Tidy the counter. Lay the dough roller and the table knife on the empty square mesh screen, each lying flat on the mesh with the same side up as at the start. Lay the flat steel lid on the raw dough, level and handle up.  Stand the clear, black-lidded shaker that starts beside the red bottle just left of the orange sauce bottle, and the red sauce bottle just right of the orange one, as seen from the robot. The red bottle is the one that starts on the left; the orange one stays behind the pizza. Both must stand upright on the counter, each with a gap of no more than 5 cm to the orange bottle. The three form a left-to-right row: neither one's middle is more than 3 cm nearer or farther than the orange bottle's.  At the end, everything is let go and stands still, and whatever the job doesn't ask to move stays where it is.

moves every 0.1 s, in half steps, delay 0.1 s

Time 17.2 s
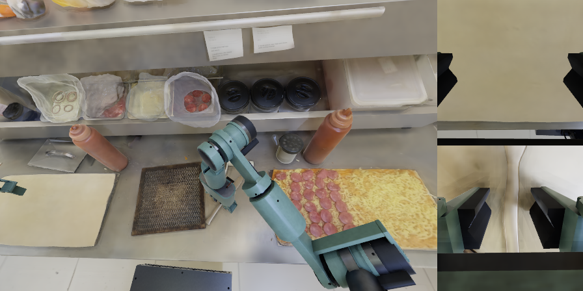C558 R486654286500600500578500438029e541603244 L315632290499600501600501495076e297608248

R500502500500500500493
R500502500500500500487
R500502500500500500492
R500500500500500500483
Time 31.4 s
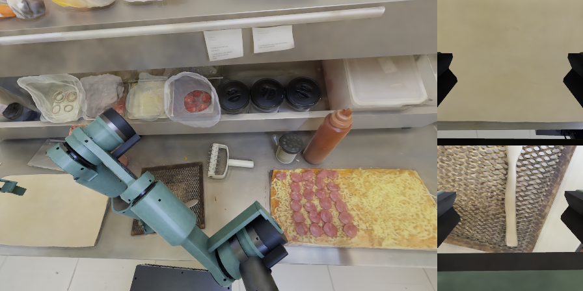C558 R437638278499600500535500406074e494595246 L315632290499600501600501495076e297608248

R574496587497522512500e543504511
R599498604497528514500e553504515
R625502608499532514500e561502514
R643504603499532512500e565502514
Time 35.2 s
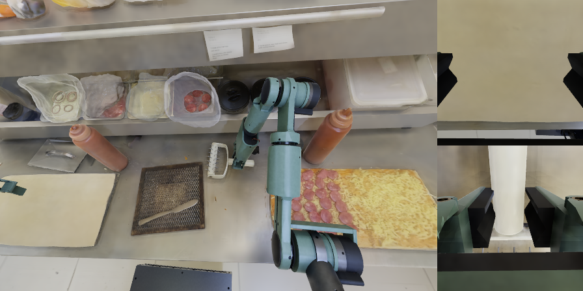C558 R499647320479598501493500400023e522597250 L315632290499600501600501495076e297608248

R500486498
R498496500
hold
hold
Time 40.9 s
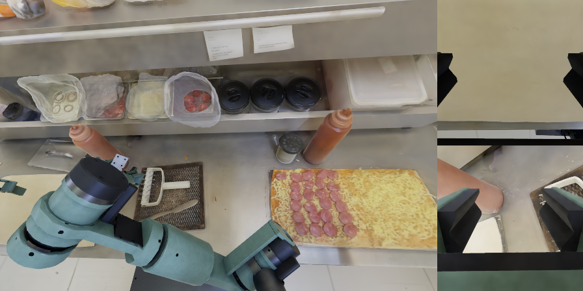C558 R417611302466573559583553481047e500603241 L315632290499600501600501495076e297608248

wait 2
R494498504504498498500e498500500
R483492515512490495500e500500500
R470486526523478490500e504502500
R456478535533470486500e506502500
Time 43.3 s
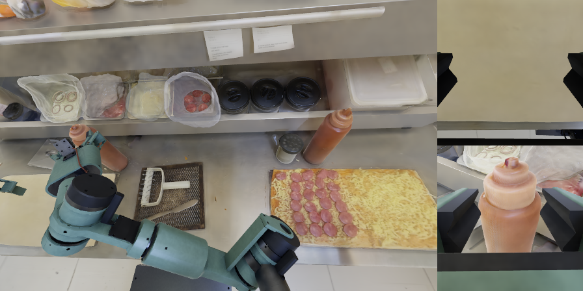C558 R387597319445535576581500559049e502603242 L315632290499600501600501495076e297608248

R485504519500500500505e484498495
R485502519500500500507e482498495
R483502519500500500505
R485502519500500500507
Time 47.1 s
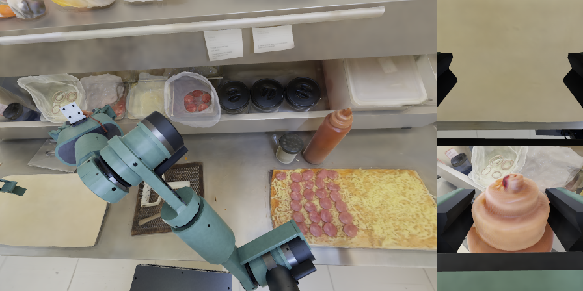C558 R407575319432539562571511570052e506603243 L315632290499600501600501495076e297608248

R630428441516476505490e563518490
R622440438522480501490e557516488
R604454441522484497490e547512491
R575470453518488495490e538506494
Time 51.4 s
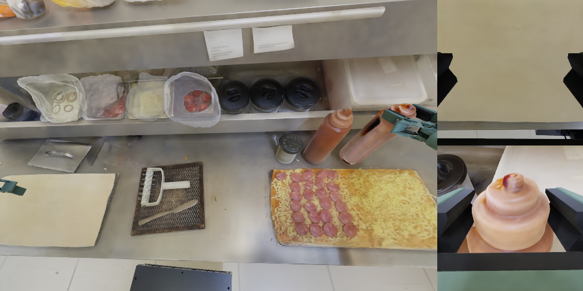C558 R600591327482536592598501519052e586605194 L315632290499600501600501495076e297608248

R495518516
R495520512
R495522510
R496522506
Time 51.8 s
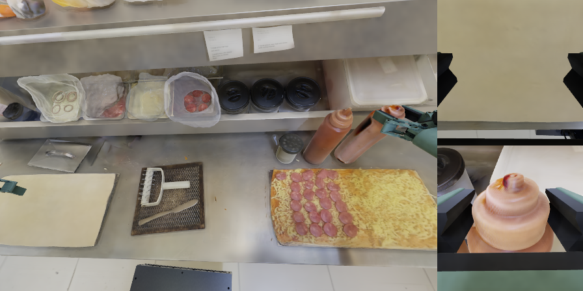C558 R599595330482536592598501519052e583607196 L315632290499600501600501495076e297608248

R498520502
R500518500
R500516500
R500510500500500500518
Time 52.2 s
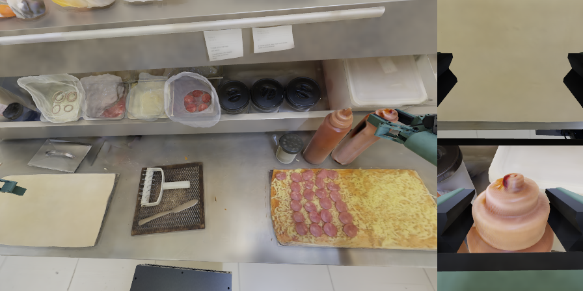C558 R599599331482535592598501519052e582608195 L315632290499600501600501495076e297608248

R500504500500500500518
R500504498500500500517
R500504498498500500508
R500504498
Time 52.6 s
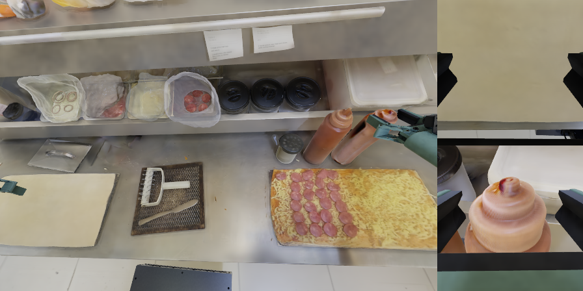C558 R599598331482534592598501519068e581609195 L315632290499600501600501495076e297608248

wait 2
R501494492
R503486484
R505482480
R505482480
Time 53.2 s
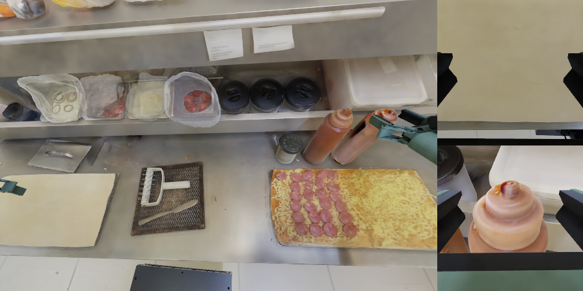C558 R599597329482535592598500519069e582608194 L315632290499600501600501495076e297608248

R505484480
R505484480
R505484480500500500505
R505484480500500500505
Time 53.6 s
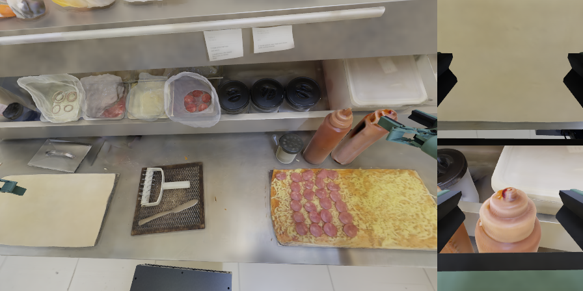C558 R600593325482535592598500519069e584607191 L315632290499600501600501495076e297608248

R503484480500500500505
R503484480
R505484480
R505484480
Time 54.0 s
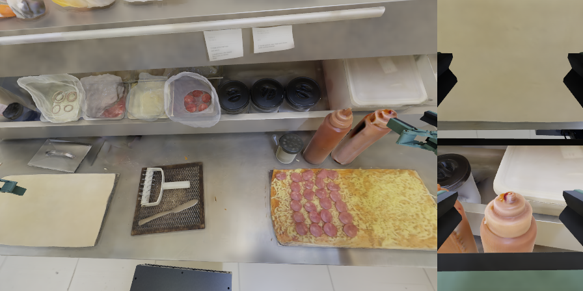C558 R601589320482534592598500519072e586606189 L315632290499600501600501495076e297608248

R503490488
hold
hold
hold
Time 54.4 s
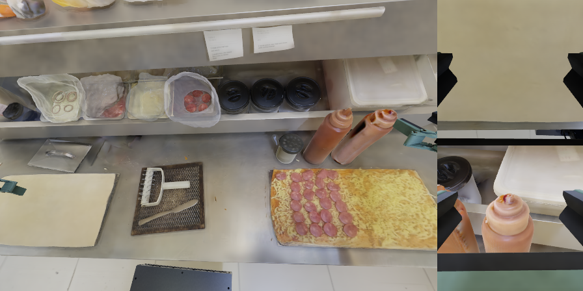C558 R602587318482534592598500519072e587605187 L315632290499600501600501495076e298608248

L502502506502496500500e504502500
L507504520506482498500e510504499
L514506537510464493500e520506501
L516508553513450491500e530508500
L514508565515438491500e536510500
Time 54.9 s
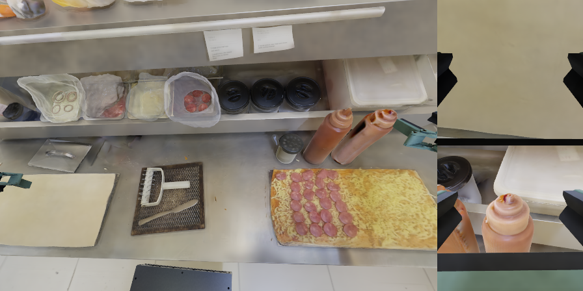C558 R602587318482534592598500519072e587605187 L316633296501600506599498516076e301609248

L509508574517430489500e542510499
L501510576519426489500e548512497
L493512577519422491500e550512495
L487512571517424491500e552510497
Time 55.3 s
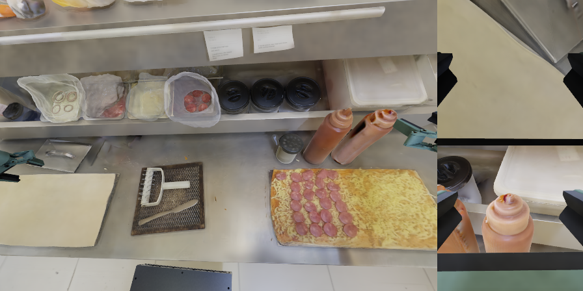C558 R602587318482534592598500519072e587605187 L317635312501598521575486564076e310612247

L480510561517428491500e550508495
L477510552518436493500e546508493
L473508544514444495500e540504493
L478508532512454497500e534502496
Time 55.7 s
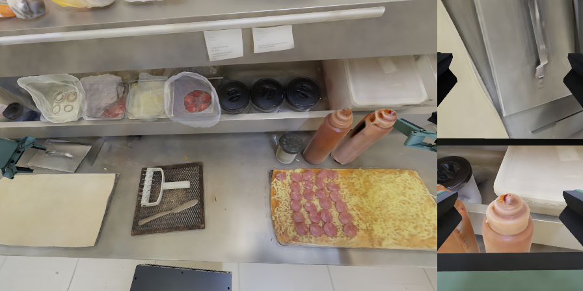C558 R602587318482534592598500519072e587605187 L313637325493594532531472591076e320613246

L483504521510466499500e526504494
L491504511504482500500e514502497
L496502504e504500500
hold
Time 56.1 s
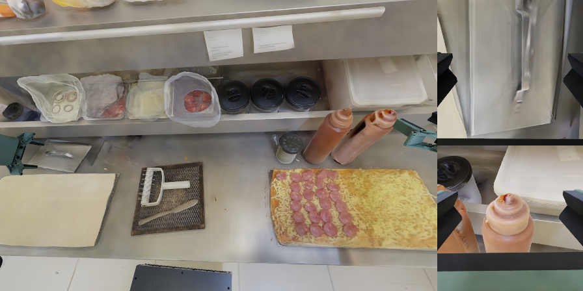C558 R602587318482534592598500519072e587605187 L310638329486593535511467594076e324614246

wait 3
L502506506502500500486
L503514514500500500486
L503518516500498500476
L503518514500498500488
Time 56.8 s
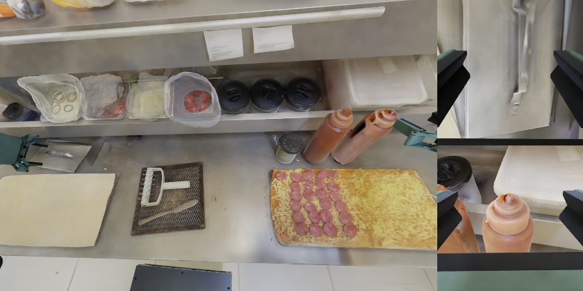C558 R602587318482534592598500519072e587605187 L310640331486593535511466594059e324614245

L503518514500500500482e486500499
L503518516500500500489e482500499
L501520514500500500485
L501520512500500500493
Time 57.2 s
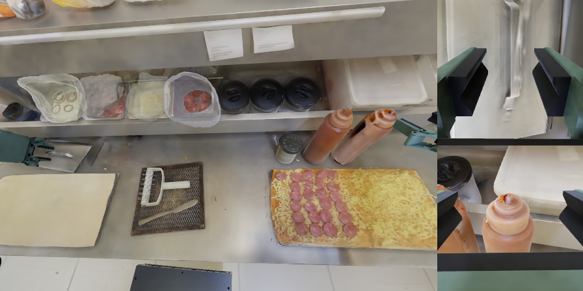C558 R602587318482534592598500519072e587605187 L311644335486593535510466593035e323614245

L501520510500500500492
L499520510
L497522510
L497522508
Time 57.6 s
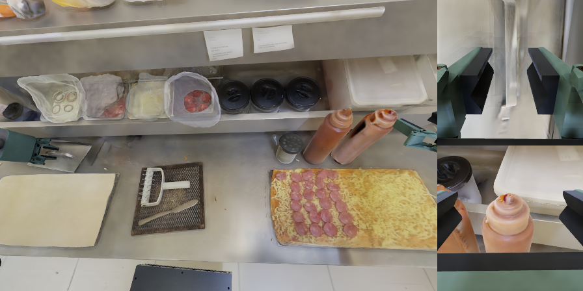C558 R602587318482534592598500519072e587605187 L311648337486592535510466593027e322614245

L498512504500500498491e482500499
L498504500500500500491e482500501
L498502500500500500487
L500502500500500500494
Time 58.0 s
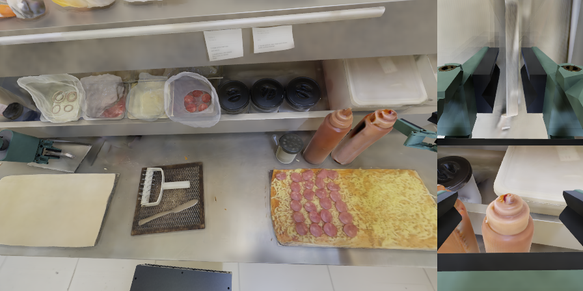C558 R602587318482534592598500519072e587605187 L311651338486593535510466594016e320615244

L500502500500500500484
L500500500500500500489
L500500500500500500490
L500502500498500500490
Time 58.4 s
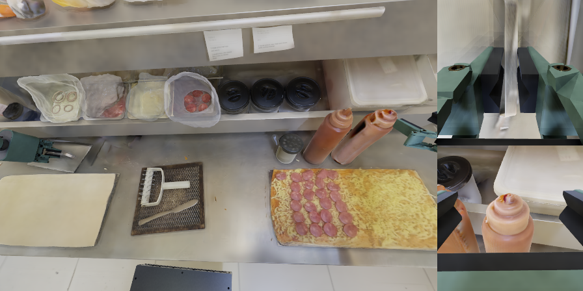C558 R602587318482534592598500519072e587605187 L311651338487593535509466593010e320615244

L500500500500500500490
L500490498
L500480498
L499478492
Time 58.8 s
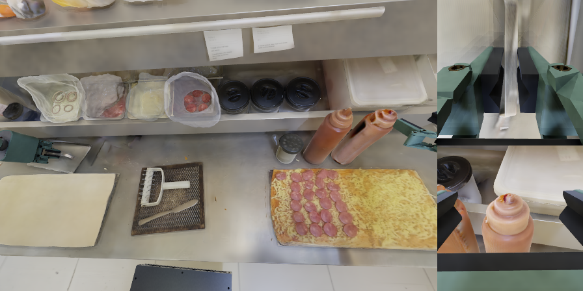C558 R602587318482534592598500519072e587605187 L311650337487593535510466594010e320615244

L499480486
L497490482
L497496484e487504493
L499498486e486504495
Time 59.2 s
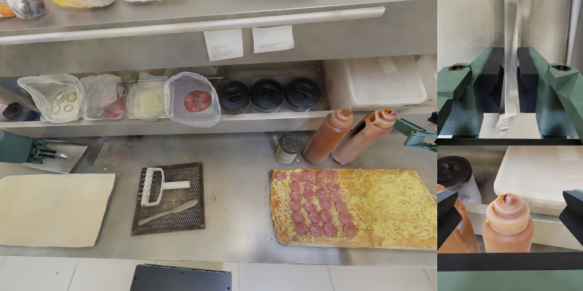C558 R602587318482534592598500519072e587605187 L310646335487593535510466594010e320615244

L499498486
L499496486
L497496488
L499498492
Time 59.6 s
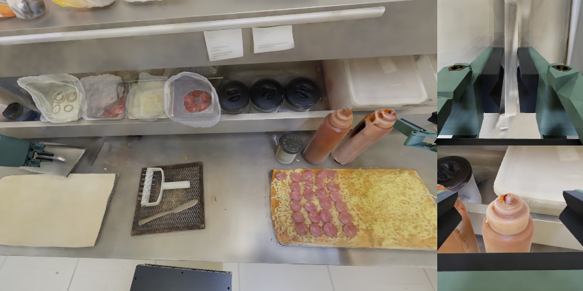C558 R602587318482534592598500519072e587605187 L310646331487593535510466594010e318616242

L499496492
L499496492
L499496492
L500496494
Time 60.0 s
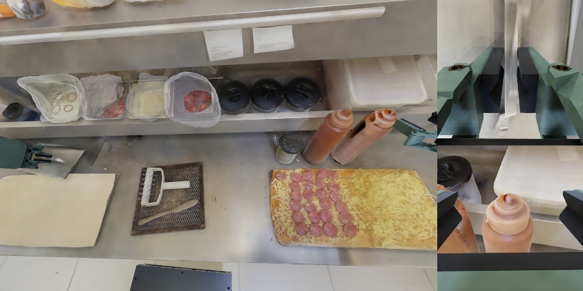C558 R602587318482534592598500519072e587605187 L309645329486593535510466594010e318616241

L500496494
L500496496e488498501
L500498498e486498503
L497492490
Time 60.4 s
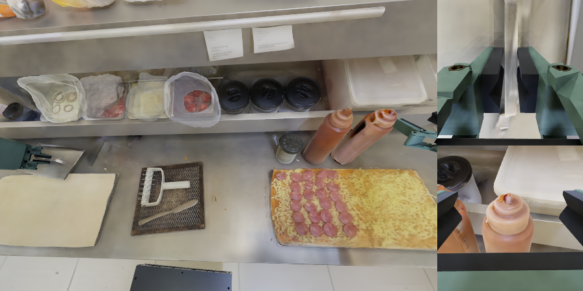C558 R602587318482534592598500519072e587605187 L310645328487593535510466594010e317616241

L497486484
L497490490
hold
hold
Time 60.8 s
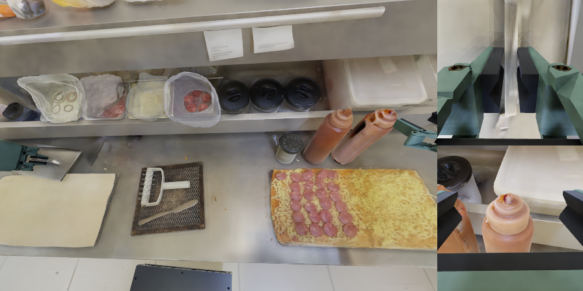C558 R602587318482534592598500519072e587605187 L310643326487593535510466594010e316617241

hold
L503498492e498500498
L512494469500494502490e489506487
L522492438500488502490e480512471
L532496412500488502490e475518458
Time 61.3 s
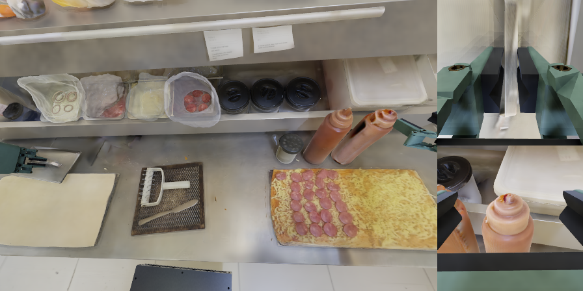C558 R602587318482534592598500519072e587605187 L312641321485593535506466594010e315618238

L539500393500488502490e473520450
L538504383500488500490e472518448
L533508386498492500490e475516450
L524508404496494500490e481512461
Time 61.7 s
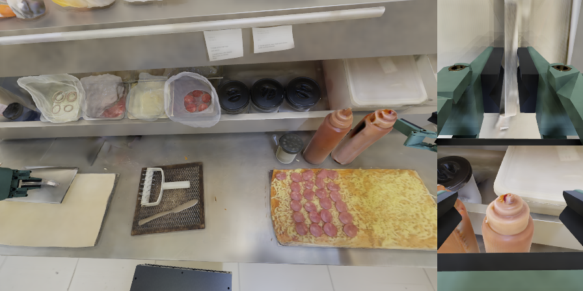C558 R602587318482534592598500519072e587605187 L320641299481592534497465594010e310621229

L512506443e488506477
L505502480e495502490
L500500496
hold
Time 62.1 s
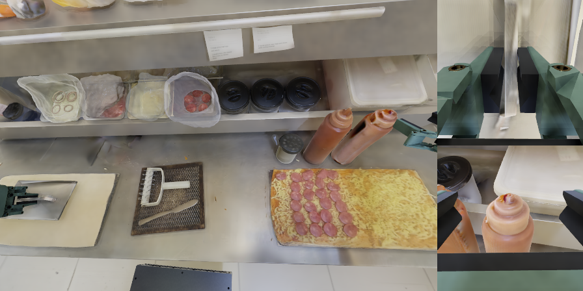C558 R602587318482534592598500519072e587605187 L322642288480593531495467594010e307623224

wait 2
L500510500
L500520500
L500522500
L500522500
